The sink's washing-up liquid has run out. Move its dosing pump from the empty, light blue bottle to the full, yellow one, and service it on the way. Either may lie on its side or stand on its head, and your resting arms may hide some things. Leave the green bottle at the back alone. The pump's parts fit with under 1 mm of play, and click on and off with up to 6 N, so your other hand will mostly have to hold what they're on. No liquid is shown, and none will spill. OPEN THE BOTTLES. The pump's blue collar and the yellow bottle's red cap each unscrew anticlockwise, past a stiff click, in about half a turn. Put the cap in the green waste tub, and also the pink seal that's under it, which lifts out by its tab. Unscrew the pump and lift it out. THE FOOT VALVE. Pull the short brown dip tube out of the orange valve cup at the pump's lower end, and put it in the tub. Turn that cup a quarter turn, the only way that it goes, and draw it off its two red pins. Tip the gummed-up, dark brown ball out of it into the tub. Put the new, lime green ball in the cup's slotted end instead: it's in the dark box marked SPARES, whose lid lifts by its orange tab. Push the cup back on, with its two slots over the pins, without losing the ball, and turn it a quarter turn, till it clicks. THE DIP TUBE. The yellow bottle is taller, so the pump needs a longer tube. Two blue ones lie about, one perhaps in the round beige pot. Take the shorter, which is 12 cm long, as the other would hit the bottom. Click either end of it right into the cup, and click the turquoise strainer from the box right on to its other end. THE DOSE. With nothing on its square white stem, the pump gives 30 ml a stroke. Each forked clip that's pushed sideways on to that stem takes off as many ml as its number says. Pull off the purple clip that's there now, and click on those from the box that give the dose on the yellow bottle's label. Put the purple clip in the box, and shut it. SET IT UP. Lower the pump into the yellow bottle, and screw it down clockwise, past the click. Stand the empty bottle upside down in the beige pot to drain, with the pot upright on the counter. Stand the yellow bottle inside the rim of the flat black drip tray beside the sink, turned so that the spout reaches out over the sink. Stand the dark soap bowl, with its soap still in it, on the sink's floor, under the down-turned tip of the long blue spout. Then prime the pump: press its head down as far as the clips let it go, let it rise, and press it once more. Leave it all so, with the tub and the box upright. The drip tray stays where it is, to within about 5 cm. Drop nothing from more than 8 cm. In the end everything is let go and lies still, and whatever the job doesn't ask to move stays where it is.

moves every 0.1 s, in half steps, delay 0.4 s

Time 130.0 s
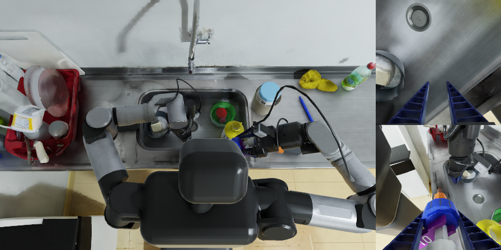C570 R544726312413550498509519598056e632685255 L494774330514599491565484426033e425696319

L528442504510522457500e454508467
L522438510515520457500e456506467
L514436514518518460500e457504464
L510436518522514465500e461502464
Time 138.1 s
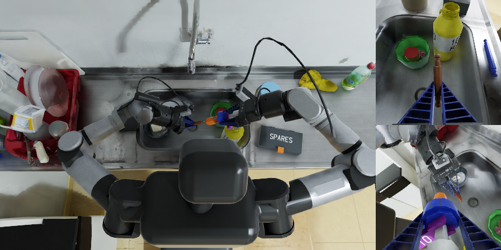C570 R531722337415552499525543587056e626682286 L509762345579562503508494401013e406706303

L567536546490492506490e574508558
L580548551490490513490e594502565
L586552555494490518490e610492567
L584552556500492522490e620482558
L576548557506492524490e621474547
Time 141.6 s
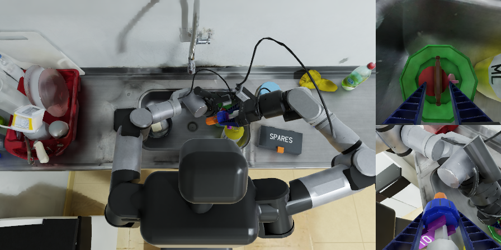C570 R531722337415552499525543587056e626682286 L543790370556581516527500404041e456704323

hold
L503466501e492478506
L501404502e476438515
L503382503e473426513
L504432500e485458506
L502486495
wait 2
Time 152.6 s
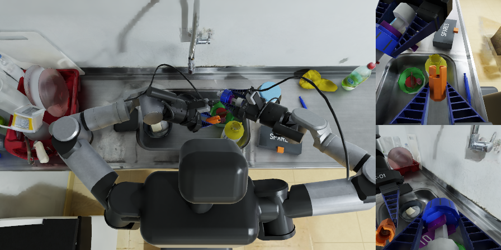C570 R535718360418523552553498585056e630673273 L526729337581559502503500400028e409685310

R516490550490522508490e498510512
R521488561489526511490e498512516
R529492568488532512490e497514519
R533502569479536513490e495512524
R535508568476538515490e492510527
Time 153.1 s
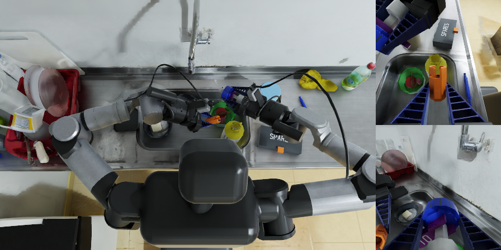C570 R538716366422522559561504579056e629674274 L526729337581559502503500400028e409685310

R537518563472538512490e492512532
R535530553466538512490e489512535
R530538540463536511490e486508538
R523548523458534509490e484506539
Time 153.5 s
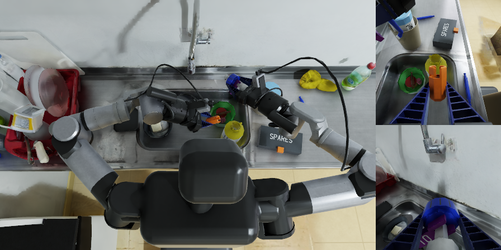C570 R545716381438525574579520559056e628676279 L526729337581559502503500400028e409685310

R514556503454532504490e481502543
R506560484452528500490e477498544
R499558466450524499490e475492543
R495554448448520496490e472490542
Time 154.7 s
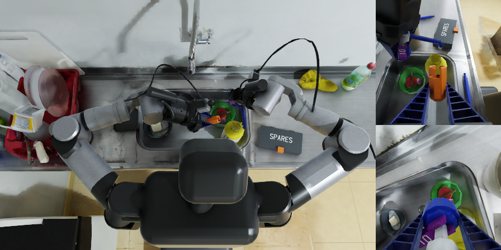C570 R552745362484592535593526473056e615673301 L526729337581559502503500400028e409685310

R507486449479500487490e481484512
R506488463485498489490e484488509
R504492479491498495490e492492506
R501498493e496498502
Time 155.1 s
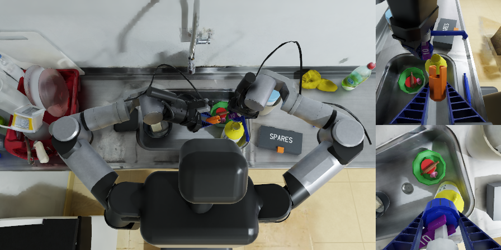C570 R553743346496599512595508469056e610669305 L526729337581559502503500400028e409685310

hold
hold
hold
hold
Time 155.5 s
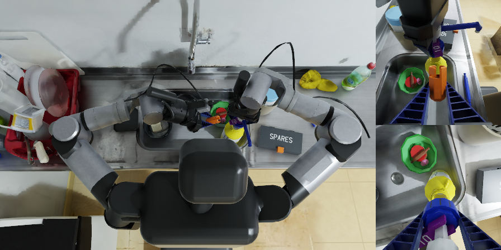C570 R554741341500600505595502469056e608668307 L526729337581559502503500400028e409685310

R501530502e498512505
R499584503e498534512
R497598493e497540514
R500554489e499522507
R498512494
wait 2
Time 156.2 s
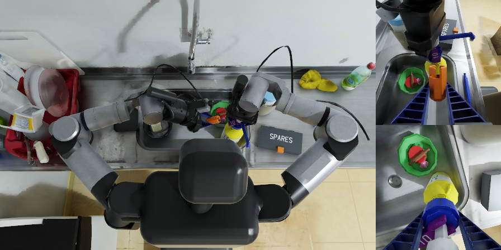C570 R554754341500600505595501469056e608671308 L526729337581559502503499400028e409685310

hold
R497502499500500500531
R499500498500500500531
R500500500500500500525
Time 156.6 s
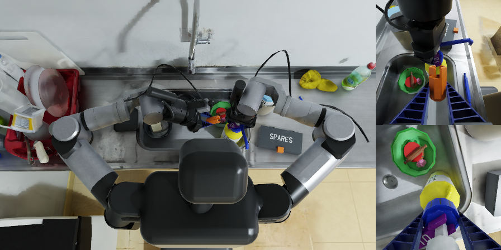C570 R554755341500600505595501469056e608673308 L526729337581559502503499400028e409685310

R500500500500500500507
hold
hold
hold
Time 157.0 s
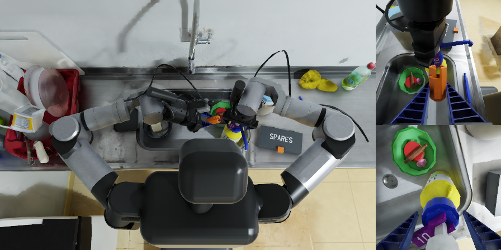C570 R553755341500600504595501469084e608673308 L526729337581559502503499400028e409685310

hold
hold
hold
hold
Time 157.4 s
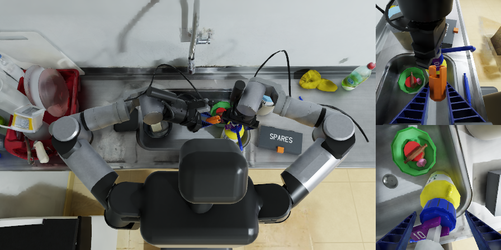C570 R553755341500600504595501469085e608671308 L526729337581559502503499400028e409685310

R502454506e497482497
R500364506e494446490
R496340506e492438486
R494412507e494466492
R499480503
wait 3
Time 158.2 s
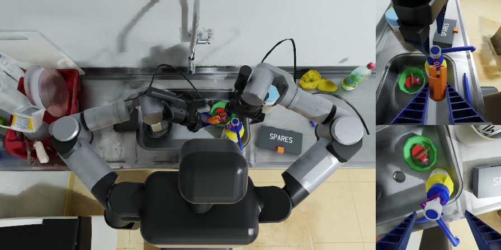C570 R553733341500600505595501469085e607665307 L526729337581559502503499400028e409685310

R503500497e504504498
R509502490498498505500e518514490
R519504483496496512500e536528476
R531504476497498514500e548536465
R542502471499498513500e552536454
R551500472500498511500e549530447
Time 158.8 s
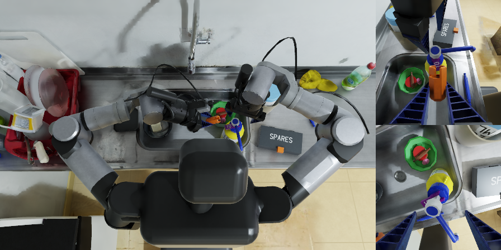C570 R554733340499600504595502470085e609666305 L526729337581559502503499400028e409685310

R556500472502498506500e544522445
R552498474e535512449
R543498480504500498500e524506459
R527498487e515502474
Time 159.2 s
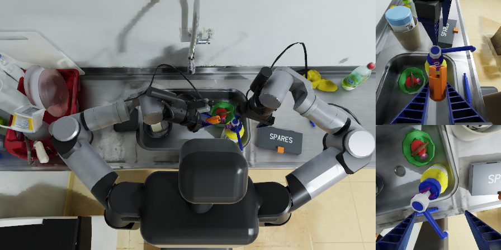C570 R563733335489599503595511472085e618672297 L526729337581559502503499400028e409685310

R511498495e504500490
hold
hold
hold
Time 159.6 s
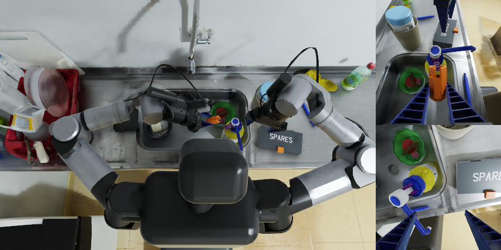C570 R571733331489599505595512473085e624674289 L526729337581559502503499400028e409685310

hold
R502502499e500502500
R506506498e503506497
R509512496500498500500e505508491
R513518495e508512488
R518522492499498503500e510516483
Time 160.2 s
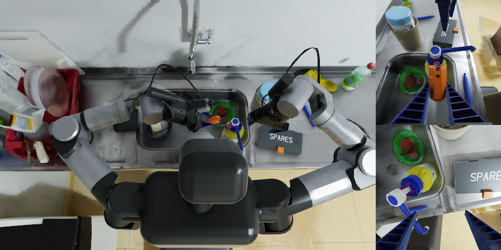C570 R572733330489599505595512473085e625674287 L526729337581559502503499400028e409685310

R522526491e512518478
R528528488e513518475
R531530485e514518470
R534530483497498499500e513516469
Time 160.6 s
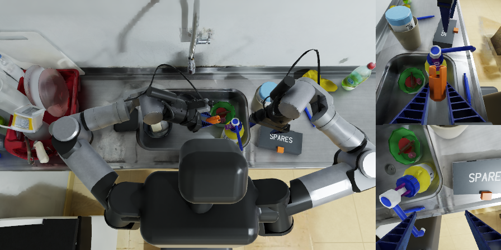C570 R574736329488599504596512474085e626676285 L526729337581559502503499400028e409685310

R537530480e512512467
R542530480498500496500e512510462
R545530477500500494500e510506461
R544526475500498494500e510502461
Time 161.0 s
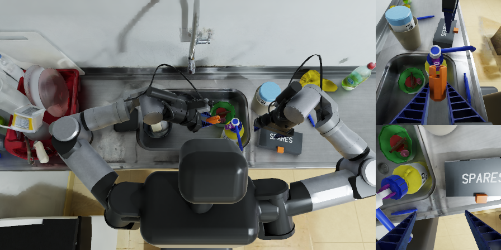C570 R581742326488599503596512475085e629680279 L526729337581559502503499400028e409685310

R544524475500498494500e509500464
R542520476499498492500e506498467
R540518477497498493500e504494472
R535514479497498493500e503494475
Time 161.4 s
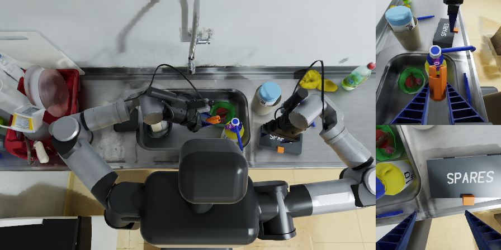C570 R590748322491600502597509476085e631681272 L526729337581559502503499400028e409685310

R531512481500498494500e501494478
R525508483500496494500e502494480
R519506488e502494488
R510504494e500496494
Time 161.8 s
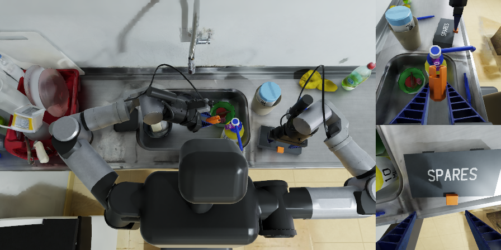C570 R598751317497600501597503477085e632681266 L526729337581559502503499400028e409685310

R504502498e499498498
hold
hold
hold
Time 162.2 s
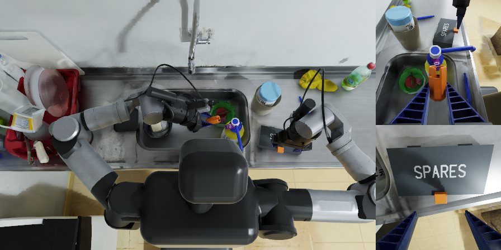C570 R602753315499600500598501479085e632680263 L526729337581559502503499400028e409685310

hold
R501508502499500498460
R500516500499500498461
R501520497500500500474
R499518498500500500493
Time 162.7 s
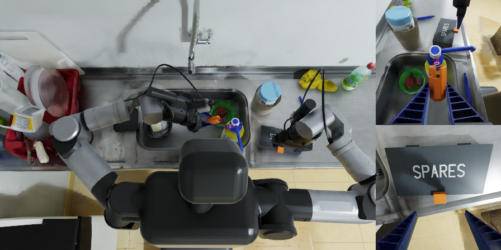C570 R602753315499600500598501479085e632679262 L526729337581559502503499400028e409685310

R498518496e498492501
R499514498
R500514496
R501514497
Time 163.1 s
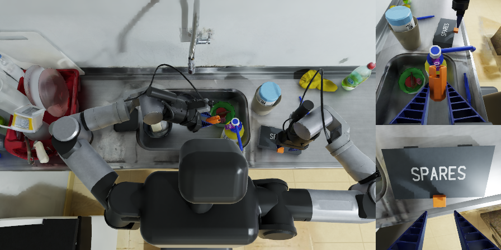C570 R602756315500600501598500480047e632679263 L526729337581559502503499400028e409685310

R501512497
R500510500
R500508500
R502508499
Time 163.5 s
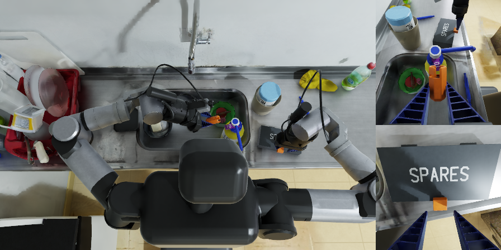C570 R602759315500600500598500480047e632678263 L526729337581559502503499400028e409685310

R500508500
R499506498
R500504500
R500506500
